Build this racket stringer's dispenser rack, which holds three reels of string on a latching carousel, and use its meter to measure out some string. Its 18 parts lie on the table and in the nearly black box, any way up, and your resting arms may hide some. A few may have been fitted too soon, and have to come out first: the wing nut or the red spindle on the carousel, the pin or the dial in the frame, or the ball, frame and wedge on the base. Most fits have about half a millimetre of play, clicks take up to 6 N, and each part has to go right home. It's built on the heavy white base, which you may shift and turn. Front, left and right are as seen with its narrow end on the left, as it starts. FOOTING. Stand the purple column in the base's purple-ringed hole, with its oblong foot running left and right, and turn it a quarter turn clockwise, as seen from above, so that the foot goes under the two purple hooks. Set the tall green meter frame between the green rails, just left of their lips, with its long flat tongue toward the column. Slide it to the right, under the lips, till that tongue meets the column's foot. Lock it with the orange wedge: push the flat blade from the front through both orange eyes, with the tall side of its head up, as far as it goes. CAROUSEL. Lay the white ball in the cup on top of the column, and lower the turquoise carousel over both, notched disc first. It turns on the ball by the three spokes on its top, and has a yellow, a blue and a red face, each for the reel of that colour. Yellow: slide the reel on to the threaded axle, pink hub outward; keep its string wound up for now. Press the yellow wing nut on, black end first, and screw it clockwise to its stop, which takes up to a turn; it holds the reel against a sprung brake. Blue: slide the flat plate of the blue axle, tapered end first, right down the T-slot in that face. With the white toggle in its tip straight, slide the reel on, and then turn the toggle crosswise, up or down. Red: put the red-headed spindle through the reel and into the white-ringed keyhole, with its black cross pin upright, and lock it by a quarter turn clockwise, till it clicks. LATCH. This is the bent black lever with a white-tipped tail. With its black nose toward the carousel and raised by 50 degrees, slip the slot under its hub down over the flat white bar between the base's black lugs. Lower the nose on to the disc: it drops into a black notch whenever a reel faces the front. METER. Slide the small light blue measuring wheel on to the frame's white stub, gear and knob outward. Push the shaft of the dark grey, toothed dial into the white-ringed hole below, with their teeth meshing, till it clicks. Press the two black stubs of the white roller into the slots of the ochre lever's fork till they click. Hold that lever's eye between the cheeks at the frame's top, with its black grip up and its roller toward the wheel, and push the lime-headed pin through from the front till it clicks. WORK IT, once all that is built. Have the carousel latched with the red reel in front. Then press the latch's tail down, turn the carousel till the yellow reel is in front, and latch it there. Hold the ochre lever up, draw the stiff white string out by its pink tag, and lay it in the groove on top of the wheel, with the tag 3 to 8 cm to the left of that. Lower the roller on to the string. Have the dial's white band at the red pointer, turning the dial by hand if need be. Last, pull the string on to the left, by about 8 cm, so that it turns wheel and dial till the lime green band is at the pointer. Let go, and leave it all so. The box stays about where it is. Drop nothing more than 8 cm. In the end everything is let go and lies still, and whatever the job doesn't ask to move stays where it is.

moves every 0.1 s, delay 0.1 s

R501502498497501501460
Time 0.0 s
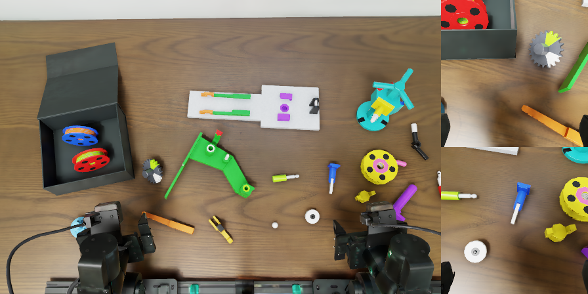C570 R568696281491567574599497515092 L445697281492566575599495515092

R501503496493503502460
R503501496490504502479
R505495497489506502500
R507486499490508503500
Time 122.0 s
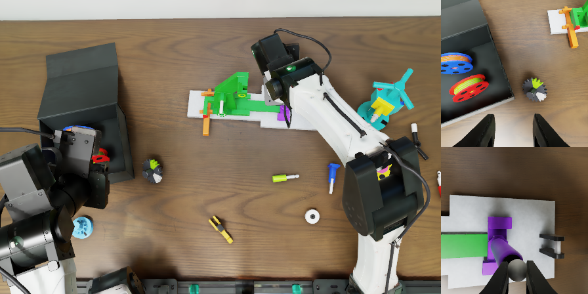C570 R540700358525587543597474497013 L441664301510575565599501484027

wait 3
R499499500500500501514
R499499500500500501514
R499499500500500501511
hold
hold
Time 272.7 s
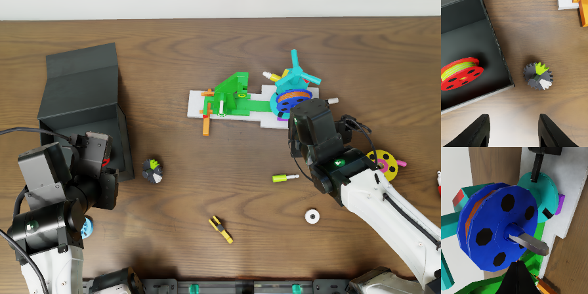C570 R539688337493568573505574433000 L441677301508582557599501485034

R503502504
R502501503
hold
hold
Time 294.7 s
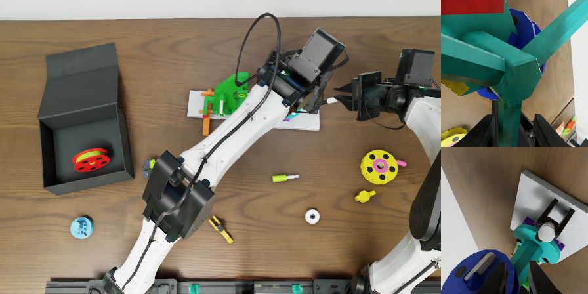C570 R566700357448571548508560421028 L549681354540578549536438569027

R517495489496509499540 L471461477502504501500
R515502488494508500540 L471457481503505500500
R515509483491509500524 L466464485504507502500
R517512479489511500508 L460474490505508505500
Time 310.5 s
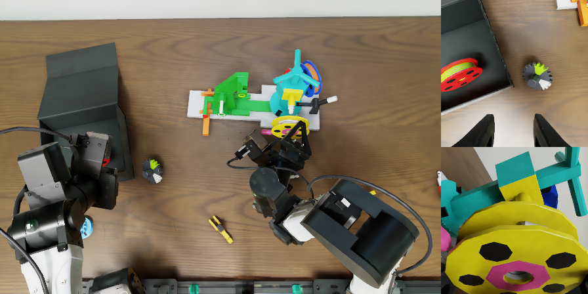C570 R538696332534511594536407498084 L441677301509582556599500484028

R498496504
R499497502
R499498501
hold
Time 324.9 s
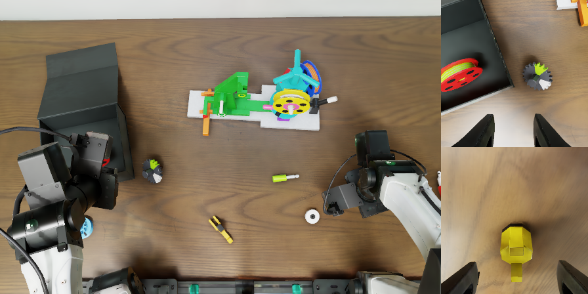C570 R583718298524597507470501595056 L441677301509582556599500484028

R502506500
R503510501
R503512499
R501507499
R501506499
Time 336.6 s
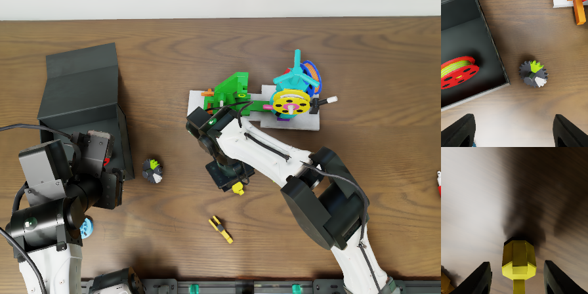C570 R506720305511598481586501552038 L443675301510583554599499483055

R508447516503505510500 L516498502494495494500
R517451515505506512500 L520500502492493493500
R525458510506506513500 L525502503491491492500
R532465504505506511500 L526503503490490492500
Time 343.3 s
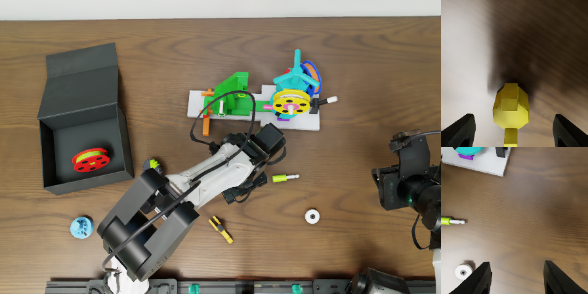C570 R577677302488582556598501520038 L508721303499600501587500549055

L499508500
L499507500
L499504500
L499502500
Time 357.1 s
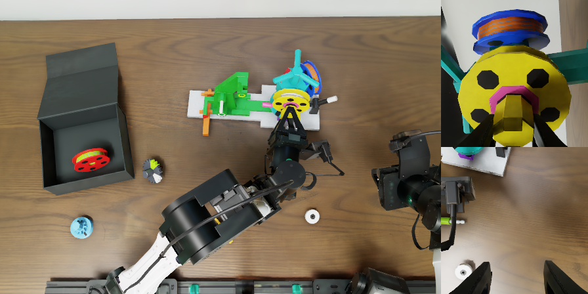C570 R577677302488582556598501520038 L536693343513500599480598503024

L500490501504498512490
L499494501502499507490
L500497501501499504490
L500500501
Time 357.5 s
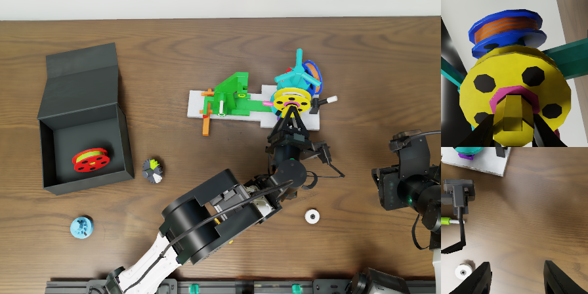C570 R577677302488582556598501520038 L537693343513499599467594505024

L499501501
hold
hold
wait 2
L502499497500500500490
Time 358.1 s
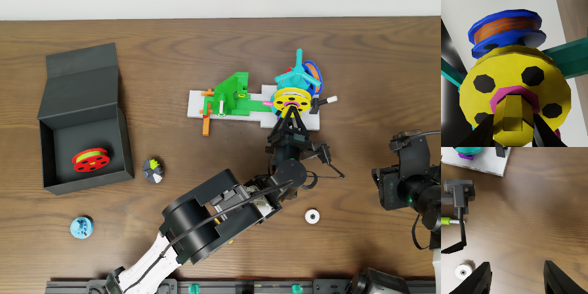C570 R577677302488582556598501520038 L537693343513499599466594505024

L505498494500501499490
L507496492500502498490
L507496492500502498490
L506496494500502498535
L505496494500502498535
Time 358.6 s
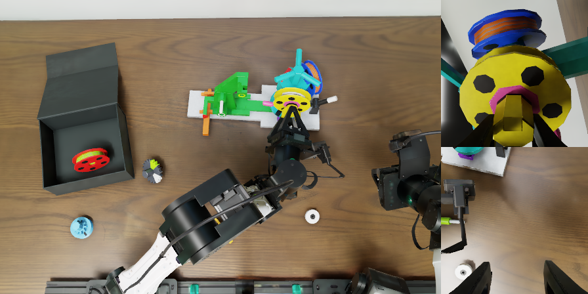C570 R577677302488582556598501520038 L536693343513499599465594505028

L505496494500501498526
L504496494
L504496494
L505496494
L502497498
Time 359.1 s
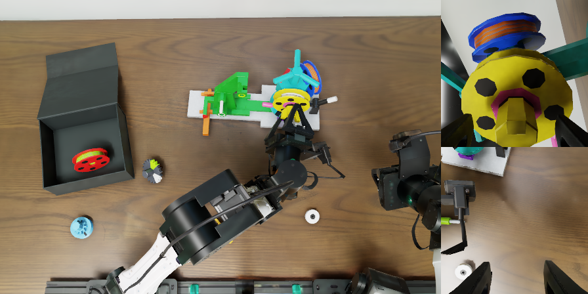C570 R577677302488582556598501520038 L537693342513500599465594505058

L498498502500500499500
L495498505
L493499507500498500500
L494499506
L495499505
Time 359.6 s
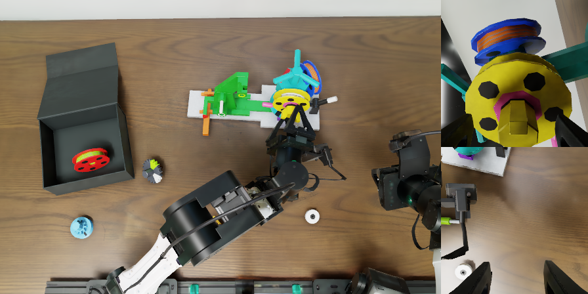C570 R577677302488582556598501520038 L538693342514500599465594505058

L496499505
L496499505
L496499504
L497499503
L499499502
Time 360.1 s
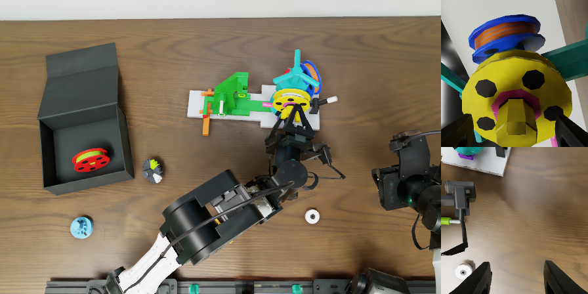C570 R577677302488582556598501520038 L537693343513500599465594505058

hold
L500499501497501478500
L500500500494501455500
L500500500491502437500
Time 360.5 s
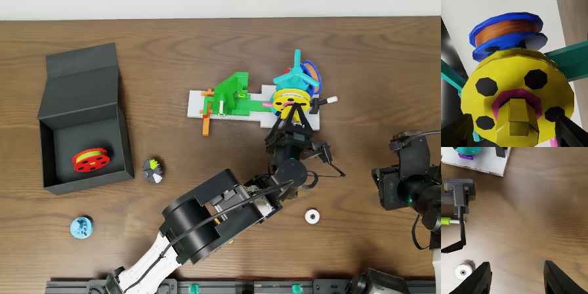C570 R577677302488582556598501520038 L537693343513500599474596504058

L500500499490502428500
L500500499489502423500
L500500499489502421500
L499500499489502420500
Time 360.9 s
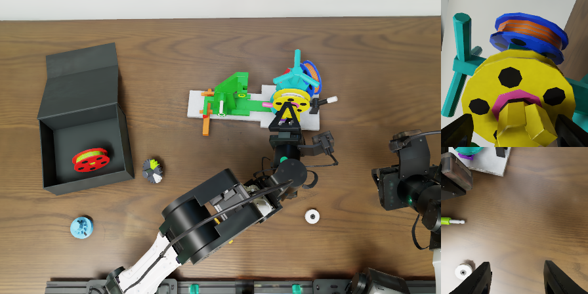C570 R577677302488582556598501520038 L537693343513500599539592495058

L499499499489502419500
L499500499489502419500
L499500499489502419500
L499500499489502419500
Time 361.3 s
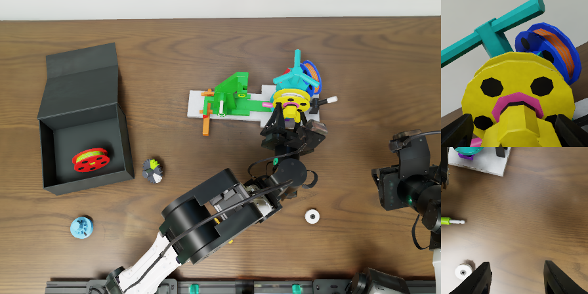C570 R577677302488582556598501520038 L537693343513500599588547489058

L499500499489502419500
L499500499489502419500
L499500499489502419500
L499500499489502419500
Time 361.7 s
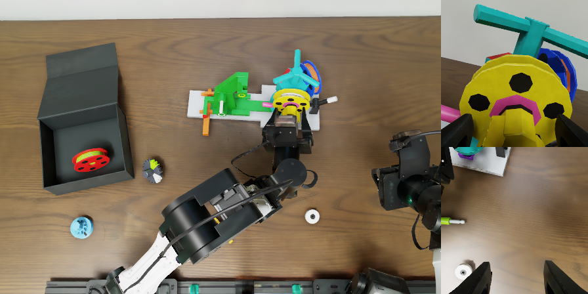C570 R577677302488582556598501520038 L537693343513499599591461488058

L499501499489502419500
L499501499492501442500
L499501499495501464500
L499501499497501482500
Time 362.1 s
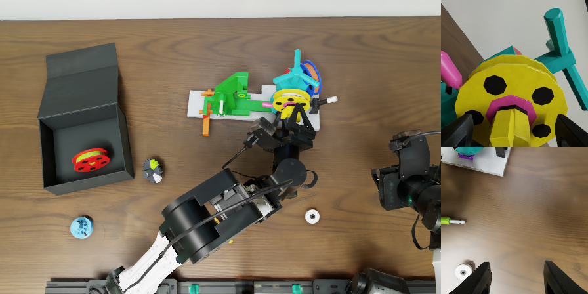C570 R577677302488582556598501520038 L537692343513499599545411494058

L499501499499500492500
L499501499499500496500
L499501499
L499501499
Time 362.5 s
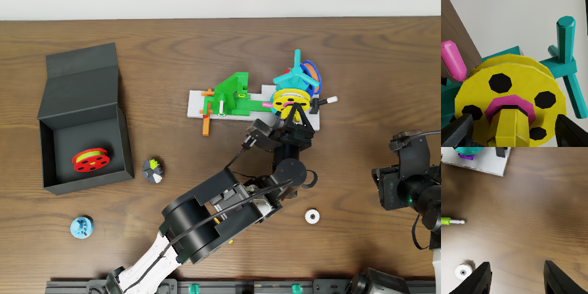C570 R577677302488582556598501520038 L537692343513499599534406495058

L499501499
L499501499
L499501499
L499501499
L499501499
L499501499
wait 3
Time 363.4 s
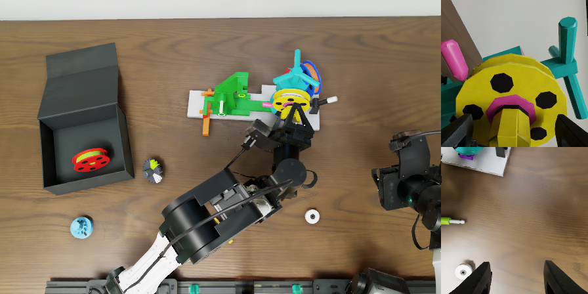C570 R577677302488582556598501520038 L537692343513499599533406495058

hold
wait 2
L503500500501500500500
L506501500502500500500
L506501500
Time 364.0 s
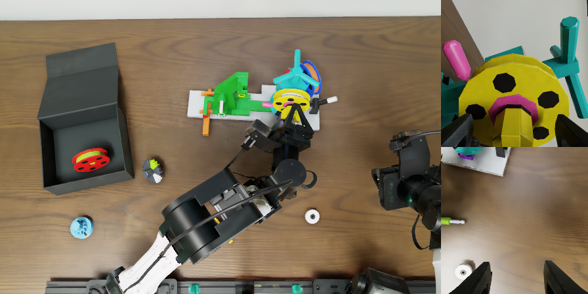C570 R577677302488582556598501520038 L537693343513500599534406495058

L506502500
L506504500
L506504501
L504505501
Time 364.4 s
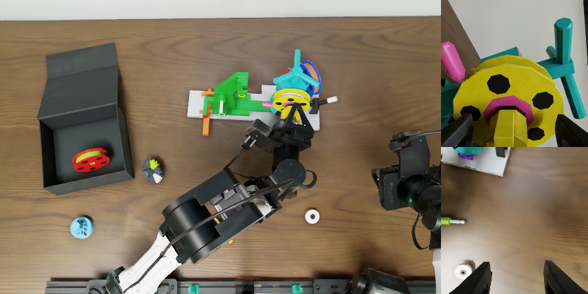C570 R577677302488582556598501520038 L537692343513498599534406494058

L502504501
L501502500
hold
L501500500500500500460
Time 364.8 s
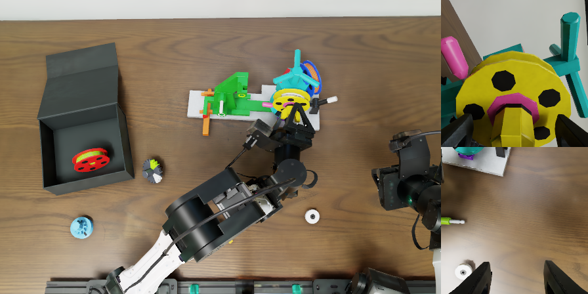C570 R577677302488582556598501520038 L537693344512498599534406494058

L501500500500500500460
L501500500500500500462
L501500499500500500476
L501500499500500500476
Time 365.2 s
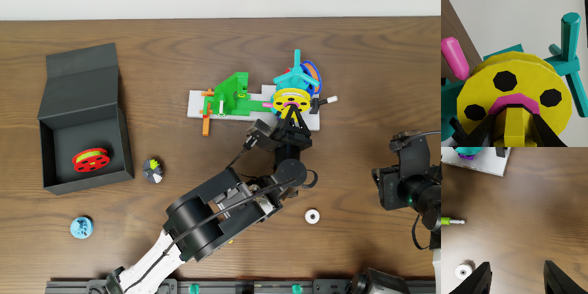C570 R577677302488582556598501520038 L537693344512498599534406494025

L501500499500500500476
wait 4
L495500505500497507490
L490500509501495512490
L487500510501494514490
L488500509501494520490
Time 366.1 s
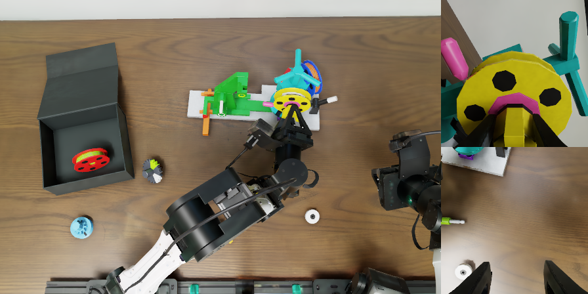C570 R577677302488582556598501520038 L538693344512498599539408493025

L488500509502494525490
L488500509502494529490
L488500509503494532490
L487500509503494534490
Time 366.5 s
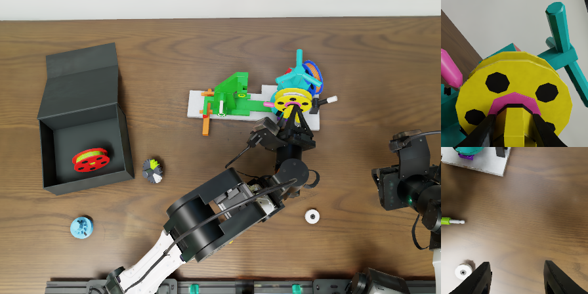C570 R577677302488582556598501520038 L538693344512498599555417492025

L486499510503494535490
L500500500500500500490
L500500500500500500490
hold
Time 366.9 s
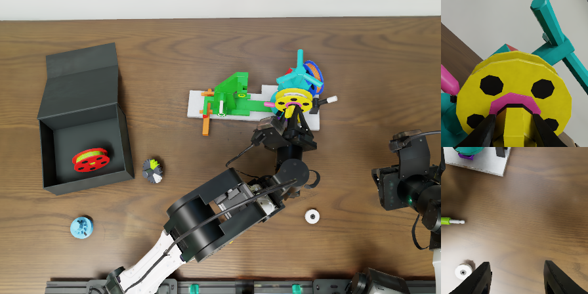C570 R577677302488582556598501520038 L539693344512498599565424490025

L498500503
L497500503
L497500503500499501518
L497500503500499501518
L497500503500499501515
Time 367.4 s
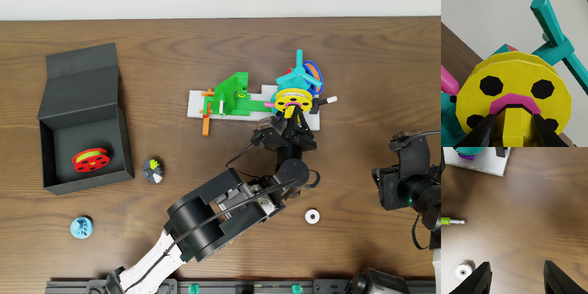C570 R577677302488582556598501520038 L539693344512498599565424491033

L498501502
hold
hold
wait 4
R496493513500498503462 L491500490500498500500
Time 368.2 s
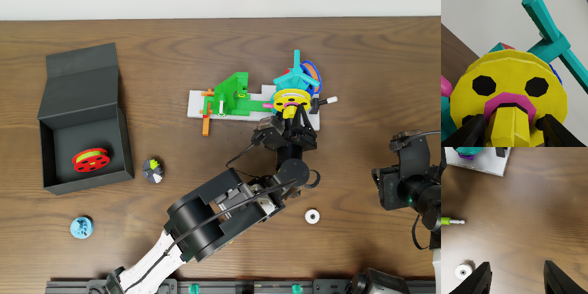C570 R577677302488582556598501520038 L539693344512498599565425490041

R492487526500496506462 L483499480499496501500
R491483528501496506486 L481500479499496501500
R488488533500496509500 L488490474500498503500
R487491538499497512500 L492487469499499506500
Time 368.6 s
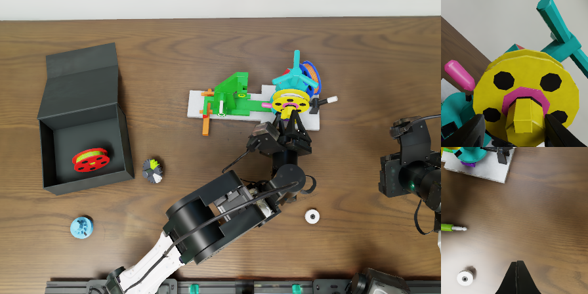C570 R577676308484583553598505521000 L535695341509499600567426493041

R487490543499498514500 L493485466499500507500
R486496543498498516500 L503476478500502508500
R485499544497498517500 L512468490502504509500
R484502543497498517500 L517462497503506509500
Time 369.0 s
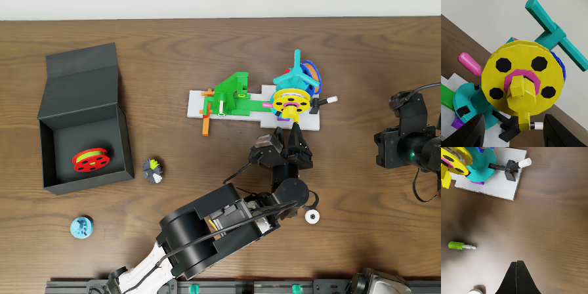C570 R576676319476583550596515522000 L535694333510503599573432494041

R484505543496498517500 L516462504503506509500
R484508542496499517500 L512463509502506510500
R485509542496499517500 L507467512501505511500
R484513540496499517500 L508467512501506511491
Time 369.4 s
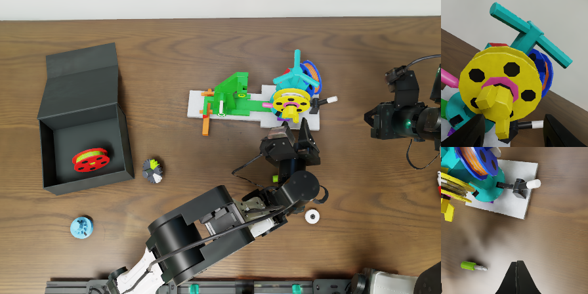C570 R573681334462582544593532520000 L539689335513507599583445493041

R484515540496499517500 L508467513502506510491
R484516538495499517500 L509466511502507510495
R483519536495499517500 L508466510502508510500
R483521535496499516500 L508466509501508510500
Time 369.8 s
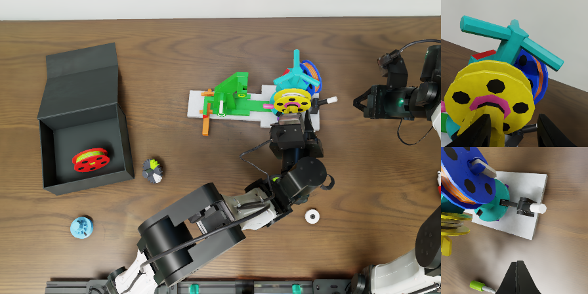C570 R572688344452579539588545517000 L541686338515511598590458491033

R482523534496499516500 L508465510501508510500
R484514524497499512500 L506467507502507505500
R486518517498499510500 L507468506502508508500
R487523515500498508500 L509470506500510513500
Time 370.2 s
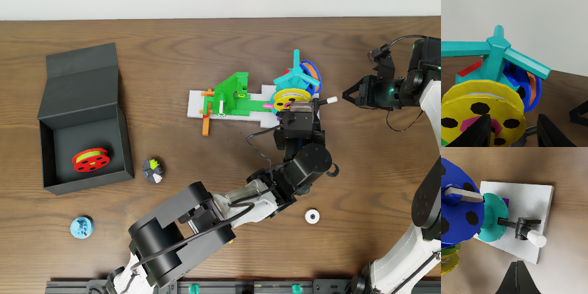C570 R569697354443575535582556513000 L543683341519516597595471486033

R489520512500498507500 L510469508499512516500
R489514505498498506500 L510464509500514516500
R490503502499499504500 L508464509500515516500
R491500503500499504500 L507466509500515516500
